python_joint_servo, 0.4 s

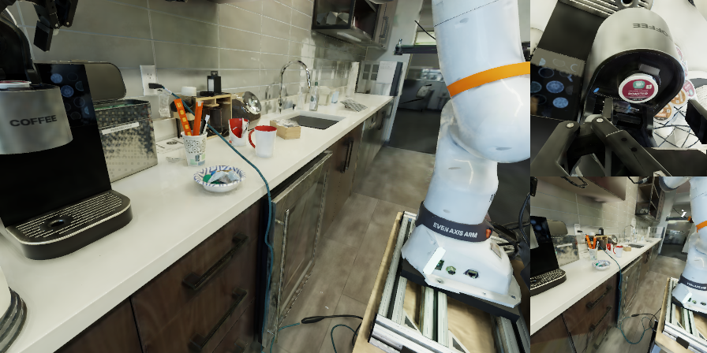R joints 14 22 34 -79 -26 124 30, 613 485 359, 44 20 -88, -38 92 2, 70. Camera 86 637 351, 48 -77 -41, -84 -55 5
arm.servo_j([0.244, 0.379, 0.590, -1.376, -0.462, 2.172, 0.517])
arm.gripper.move(0.070)

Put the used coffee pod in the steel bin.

arm.servo_j([0.299, 0.452, 0.579, -1.261, -0.511, 2.094, 0.530])
